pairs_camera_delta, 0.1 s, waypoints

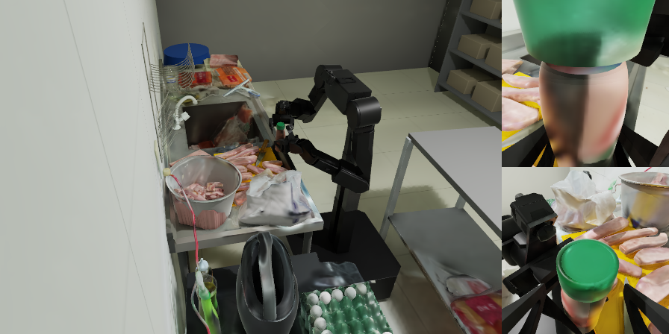R 150 -177 1901, -12 82 -56, -99 -8 10, 81. L 144 -133 1929, -65 -23 72, 74 -40 54, 48. Camera 1325, 0 -81 -59

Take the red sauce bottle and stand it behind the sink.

R: position x=-2 y=+7 z=-6 rotation rx=+0.0 ry=+1.4 rz=+0.5 grip=-1 | L: position x=-2 y=+0 z=-1 rotation rx=+0.0 ry=+0.1 rz=+0.3 grip=-11
